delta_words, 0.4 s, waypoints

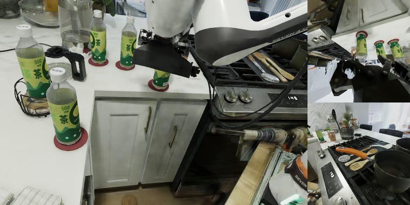R 73 272 587, 12 70 70, -98 -2 19, 89. Camera 461, 10 63 77, 99 -15 0

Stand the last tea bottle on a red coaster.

R right 4 near 2 tipnear 3 ccw 1 tipright 1 open 1
